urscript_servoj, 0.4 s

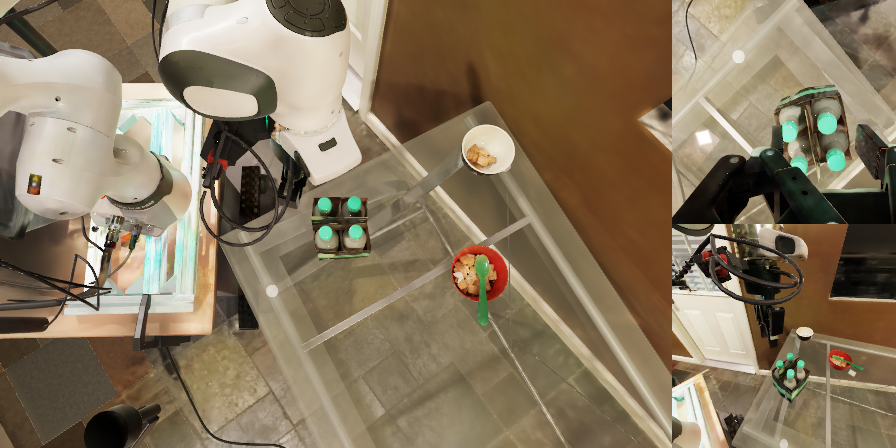R joints -7 -35 2 -149 -8 109 13, 330 -65 304, -12 -15 -98, 24 96 -17, 57. Camera 389 -272 956, 0 21 -98, 100 -1 0
servoj([-0.1268, -0.6134, 0.0362, -2.5945, -0.1434, 1.8985, 0.2198])
rq_move(90)

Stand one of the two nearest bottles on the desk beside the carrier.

servoj([-0.1972, -0.5560, 0.0732, -2.6197, -0.0754, 1.9988, 0.5299])
rq_move(121)
